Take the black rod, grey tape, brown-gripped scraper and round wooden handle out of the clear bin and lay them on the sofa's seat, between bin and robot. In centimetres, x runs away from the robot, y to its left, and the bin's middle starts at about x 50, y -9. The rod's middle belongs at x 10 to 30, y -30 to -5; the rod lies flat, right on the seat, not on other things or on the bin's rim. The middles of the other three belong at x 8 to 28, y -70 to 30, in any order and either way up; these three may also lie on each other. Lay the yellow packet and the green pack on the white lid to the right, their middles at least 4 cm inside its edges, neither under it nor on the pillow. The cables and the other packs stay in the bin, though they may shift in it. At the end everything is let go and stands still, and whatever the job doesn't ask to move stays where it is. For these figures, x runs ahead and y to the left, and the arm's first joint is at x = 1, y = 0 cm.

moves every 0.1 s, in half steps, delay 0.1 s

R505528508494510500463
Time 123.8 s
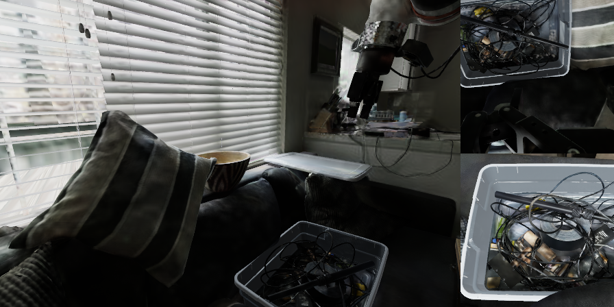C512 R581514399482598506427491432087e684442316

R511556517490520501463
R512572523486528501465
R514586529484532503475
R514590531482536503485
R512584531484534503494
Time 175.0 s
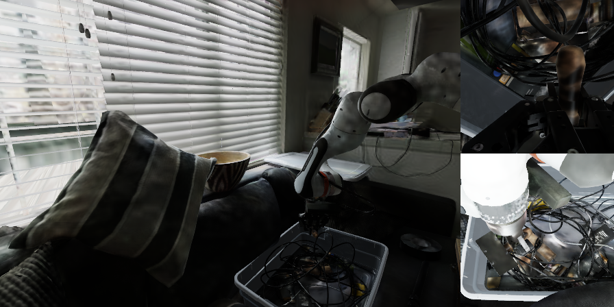C512 R591646482500600501400500508023e610497406

R600408473498524500490
R592430475498520500490
R594450481498520502490
R595462487500520502490
R603468491502520502490
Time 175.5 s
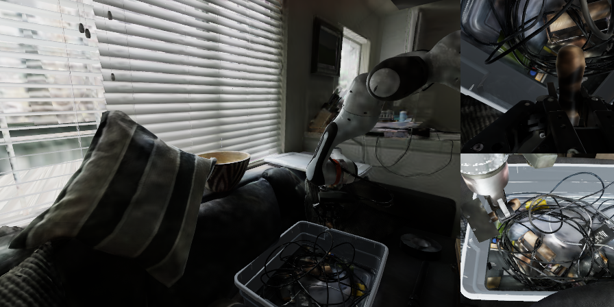C512 R606636478501600499402502520023e614484404

R579472496504514502490
R581472496504512502490
R582470498504514504490
R592470497502516504490
R574470499502512504490
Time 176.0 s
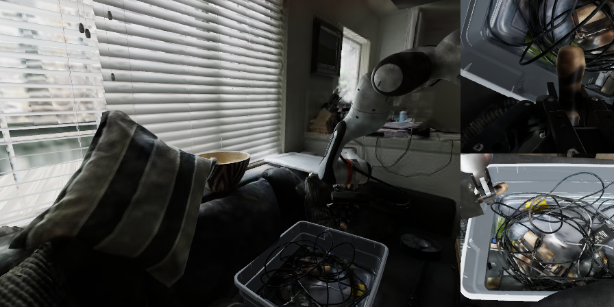C512 R621635476502600499404502529023e619481406

R580470500502512504490
R582470500504514504490
R592472499504516504490
R574472499504512502490
R578472500504514502490
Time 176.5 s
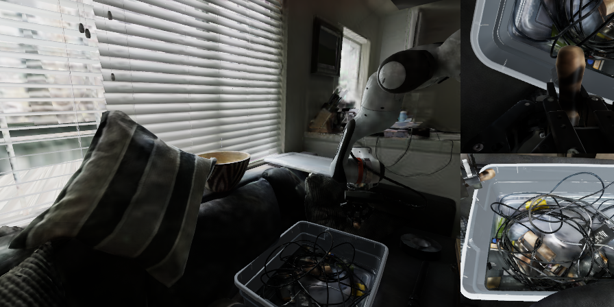C512 R637635475502600498408502538023e626479408

R582472498504514502490e548472503
R594472497504516502490e552472504
R576472500504512504490
R580472500504512504490
R582472500504514504490
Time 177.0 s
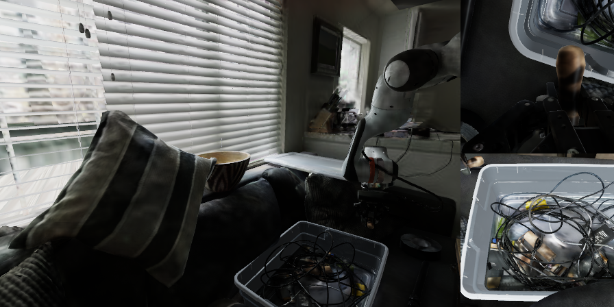C512 R651635474502600498411502546023e634478411

R590474499504516502490
R570474499504512502490
R576476498506512502490
R582478498506514502490
R590478497506516502490
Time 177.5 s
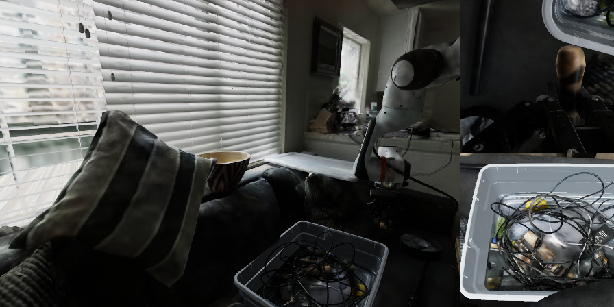C512 R664635473502600498415503552023e640478412

R598492497504518502490
R602504499504518502490
R584508500504514502490
R572532503504512502490
R561554510506512502490
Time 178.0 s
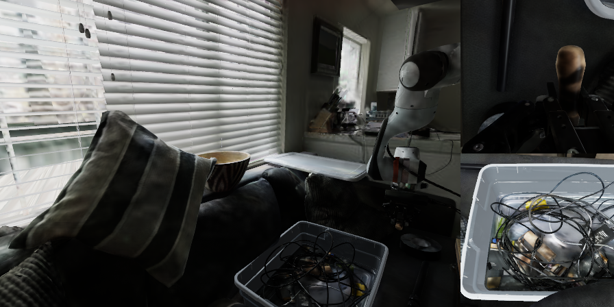C512 R680636470501600497421502561023e649479415

R549558518506510500490
R543574519506508500490
R538584523506508498490
R534592525506508498490
R534598525506506498490
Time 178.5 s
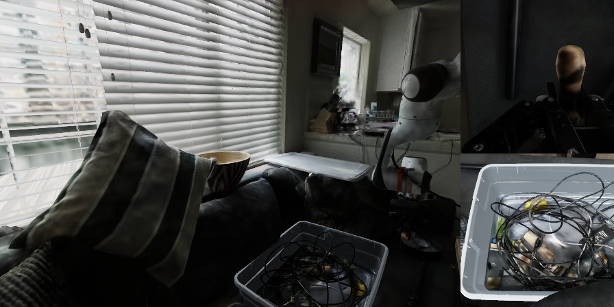C512 R685649469500600497425502566023e655489419

R534602525506506498490
R534596525506506498490
R532576526506504498490
R530564526506504498490
R528552528506504500490
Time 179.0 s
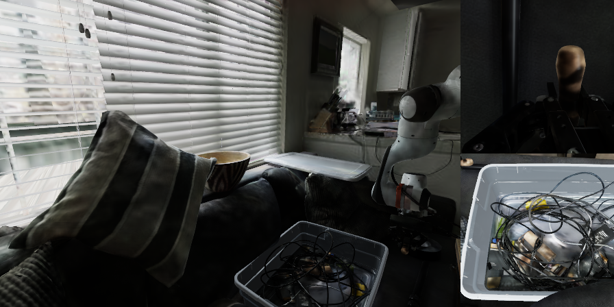C512 R687666468500600497426502567023e658503422

R524542528506504500490
R524536526506504498490
R524528524506502498490
R522522522506502498490
R520520522506502498490
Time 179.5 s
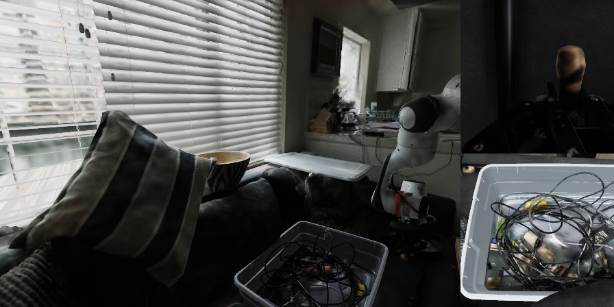C512 R688672469499600497427502568023e659510423

R520518522506502498490
R520518522506502498490
R521520520506502498490
R523514520506502498490
R523508520506502498490
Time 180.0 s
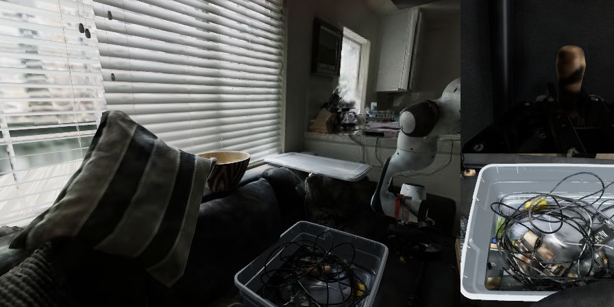C512 R688676469499600497427501568023e659513423

R523504520
R521500520
R521498518
R519498513504500498519
R516500507502500498519
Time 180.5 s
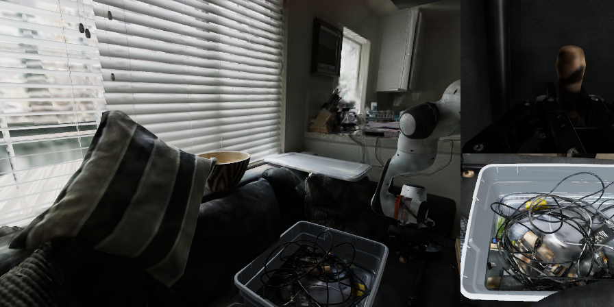C512 R689676471499600499428500569023e660515423

R512500503500500498519
R504502500498500498512
R500502496
R496502496
R494502496
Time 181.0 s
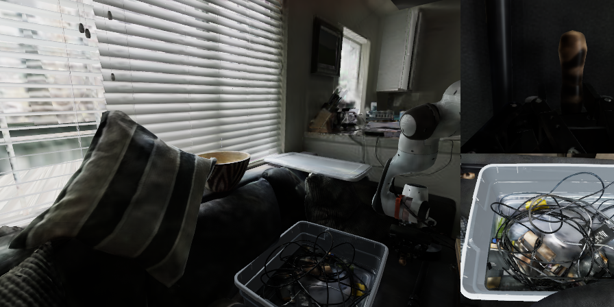C512 R691676472500600500428500569041e660515423

R494500498
R496500498
hold
hold
hold
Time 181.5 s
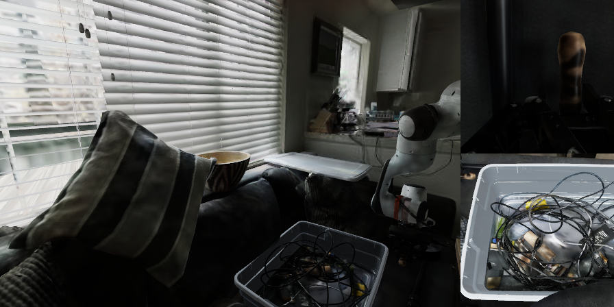C512 R691677472501600500427501568041e659516423

hold
hold
hold
hold
hold
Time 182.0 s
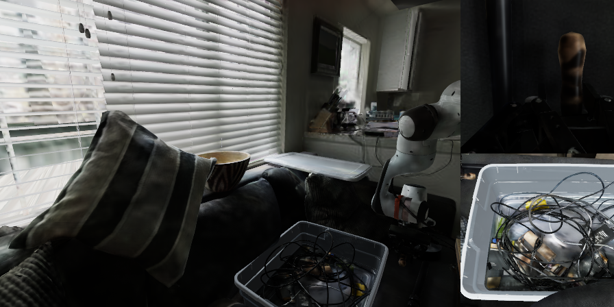C512 R691677471500600499428501569041e659515423

R498452500
R498406502
R489362507500508502512
R477330506500516502512
R474360496498514502510
R461364487498518502500
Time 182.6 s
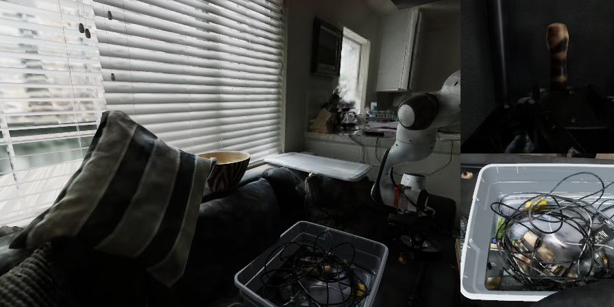C512 R691660477501600501431499572054e655503422

R451370480496522502500
R432384475496528502500
R414392474496530502500
R398420465498528502500
R395446458498524500500
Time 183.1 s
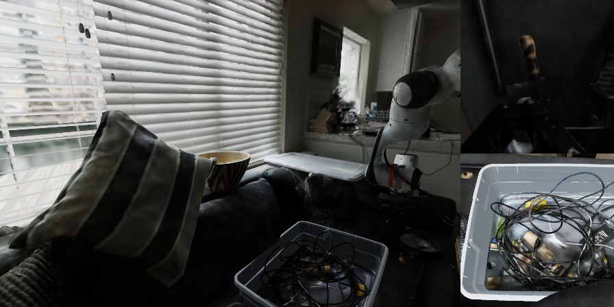C512 R681643479500600501442499581054e647489418

R399466453498522500500
R407478453498522500500
R413482458498520498500
R415482462500520498500
R440482470500516498500
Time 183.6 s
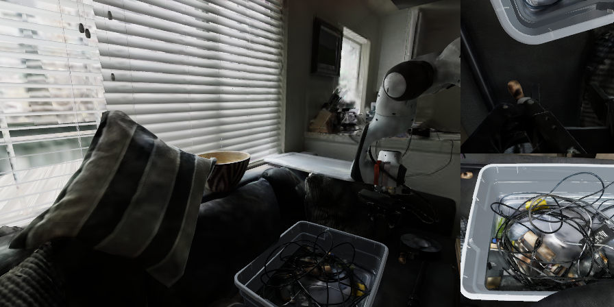C512 R661640475499600499453501589054e634483413

R438480471502516498500
R436480471502516498500
R424480470502518498500
R440480474502514498500
R436480471502514498500
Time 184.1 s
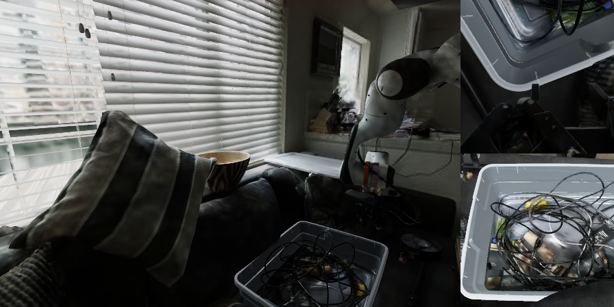C512 R646640472499600499463501593054e626482410

R434482471502516498500
R424482470502518498500
R442482474502514498500
R438482471502516498500
R434482471502516498500
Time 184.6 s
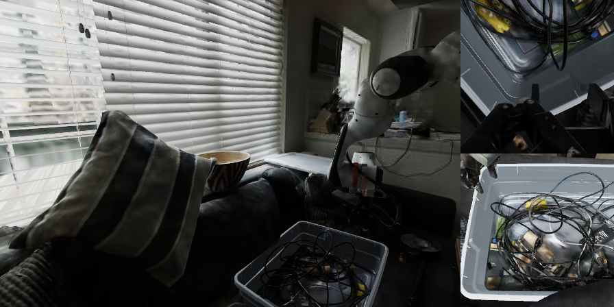C512 R631639469499600499471501596054e617482405

R426482471502518498500
R442482474502514498500
R438484473500516498500
R434486473500518500500
R426486473500520500500
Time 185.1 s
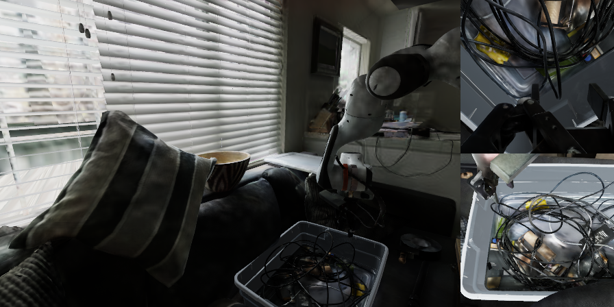C512 R617639467500600500481500598054e610482400

R441488478500514500500
R437500479500514500500
R433512481500514502500
R445516486500514502500
R457542491500510500500
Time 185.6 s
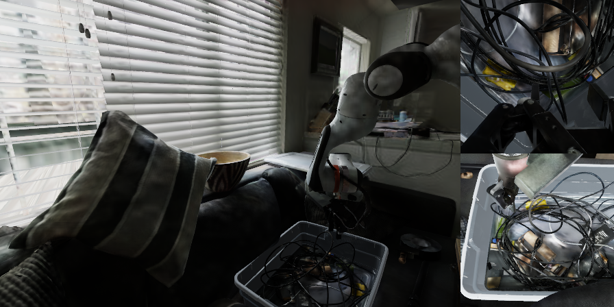C512 R604638463500600500490500600054e604483395

R470562494500508500500
R482570497498506500500
R492570499
R498564504
R498554506
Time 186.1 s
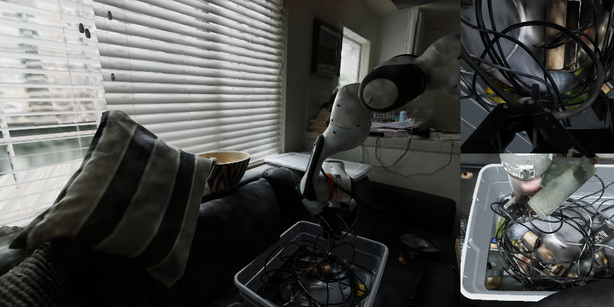C512 R599647461501600499494501600054e600490394

R497546508
R497536508
R497532508
R499528508
R500528506
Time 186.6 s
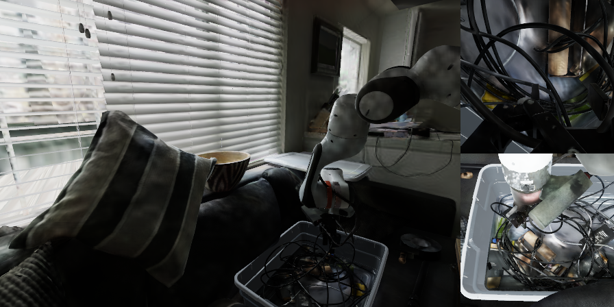C512 R599653461501600498495502600054e599496396

R500526506
R500522506
R501516508
R501512508
R501508508506500502500
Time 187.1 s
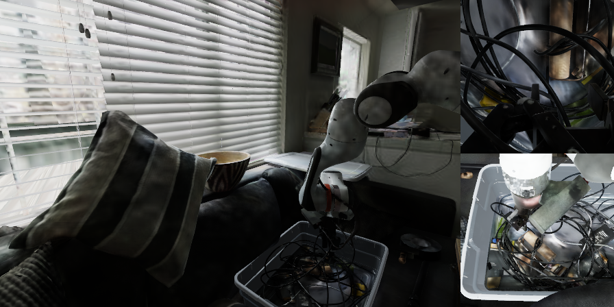C512 R598657461501600497495503600054e599498397

R502506506506500502500
R502506506
R502506504
R504504502
hold
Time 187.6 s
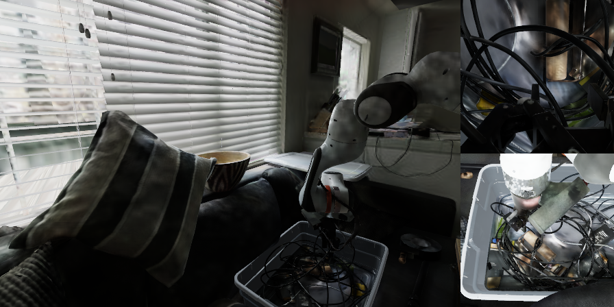C512 R599657462500600500496500600054e600499398

hold
hold
hold
hold
hold
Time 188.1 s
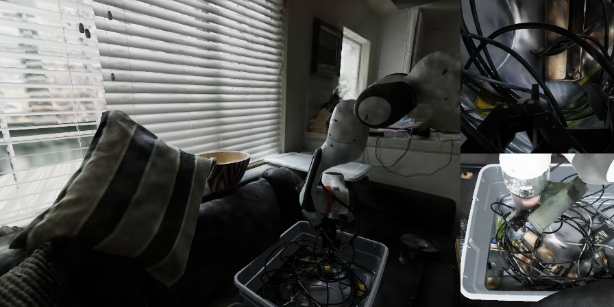C512 R599658462500600500495500600054e600500399

hold
R494524502
R490552501
R488578503
R490592505
R495578510
R495572512
R493562514502502500500
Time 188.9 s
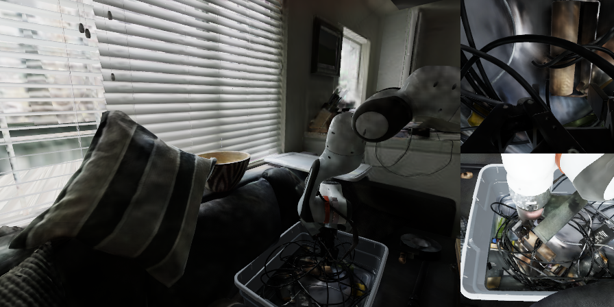C512 R597668461500600499493501600054e600509400

R493548514
R493542512
R495538510
R497534508
R497526508
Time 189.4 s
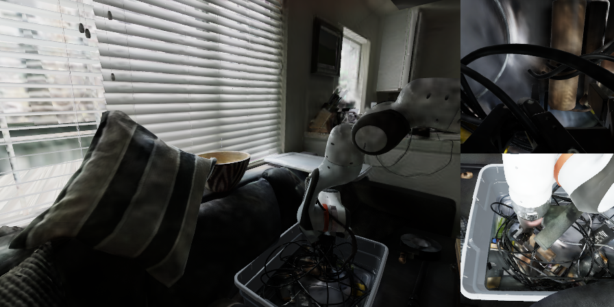C512 R596676461500600500492500600054e600517401

R500524506
R498524506
R498524506
R500526506
R500524506
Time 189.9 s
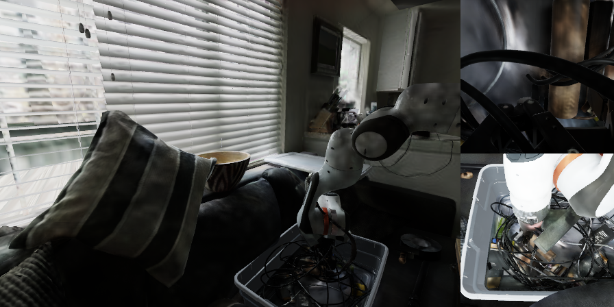C512 R596680462500600500492500600054e601520401

R500520504
R500514504
R500508504
R500506506
R500504504500504498460
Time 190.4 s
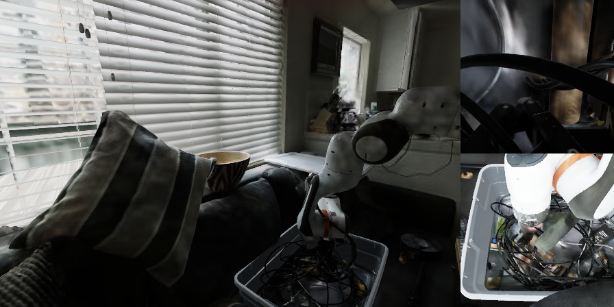C512 R596682462500600500493500600054e601522401

R500504504500504498460
R500504502500502498460
R502502500500500498460
R502502500498498498466
R502502500498498498466
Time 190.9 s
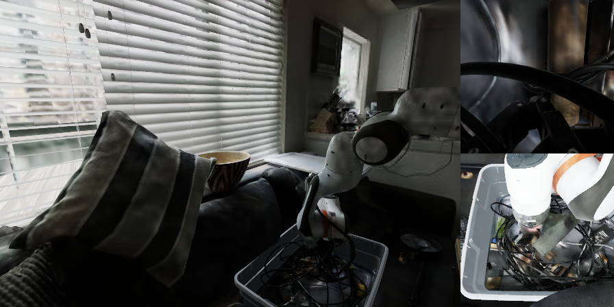C512 R596682462500600500495500600034e601523401

R502502500498498498466
hold
hold
R504502498
R502502498
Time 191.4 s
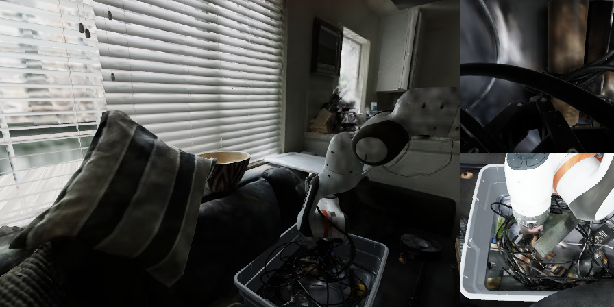C512 R596682463500600500494500600034e601523401

R502502498
R502502496
R502502496
R502502496
R502502496
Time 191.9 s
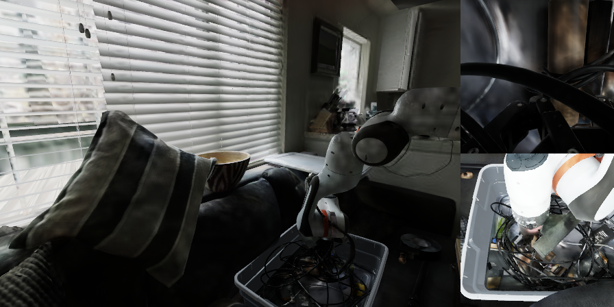C512 R596682463500600500494500600033e601522401

R502502496
R502478496
R502454496
R506416494500498500490
R507378490500496502490
R503338482500492502490
R499356480498492504490
R502340470498490504490
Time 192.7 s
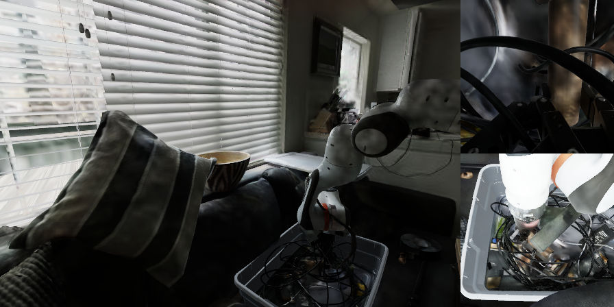C512 R598670465502600502492499600033e600513400

R513336463496488504490
R523328458496484504490
R519360457494486504490
R535370456494486506490
R551380456494484506490
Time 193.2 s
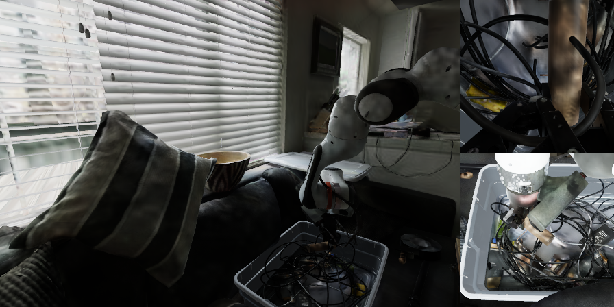C512 R600651464502600502487498599033e600495397

R573400459496482504490
R585412462496480504490
R579428468496482506490
R582442474498482506490
R586452478500480506490
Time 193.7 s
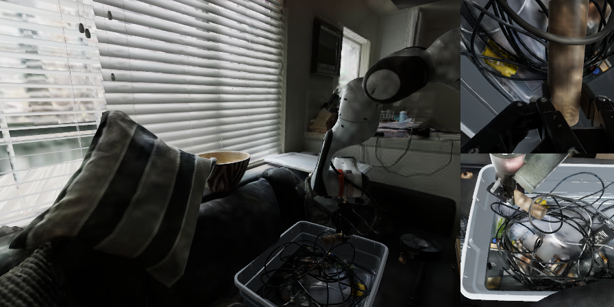C512 R614641461503600500480501598033e606484397

R588460480500480506490
R561464482502484506490
R559464484503484508490
R561464486503482508490
R571464487504482506490
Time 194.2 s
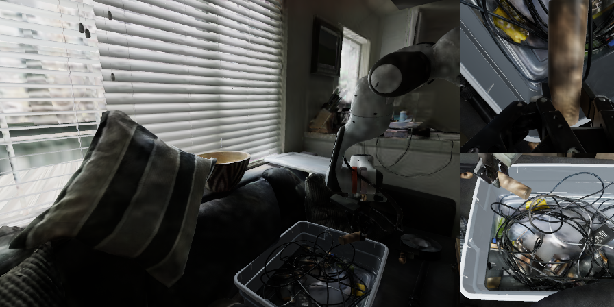C512 R630640461503600498472503596033e614481402

R555462488504486506490
R559462490506486506490e573452511
R561464490506482506490e577452512
R573464489506480506490
R557464488506484506490
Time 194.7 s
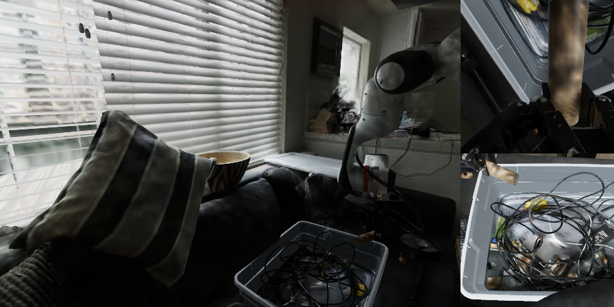C512 R645640460503600497466503594033e623479407

R561462490506484506490
R563462493506482504490
R573462493506480504490
R555462492506484504490
R559462492506484504490
